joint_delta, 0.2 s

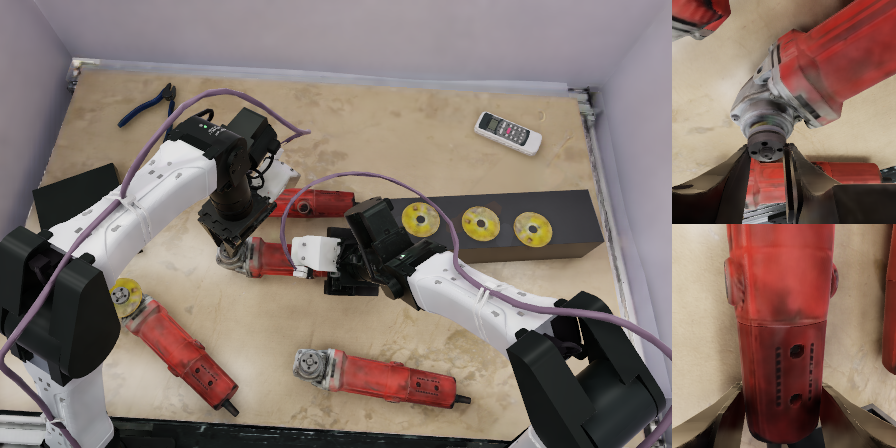R joints 39 103 58 -12 -12 -55, 324 -58 31, 28 49 -82, 95 -2 31, 50. L joints -26 119 100 -70 1 11, 332 147 92, -1 1 -100, -61 -79 0, 27. Camera 42 -24 822, 41 -1 -91, 3 -100 2

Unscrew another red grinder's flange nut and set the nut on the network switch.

R500500500500500500459 L518502503502505362473
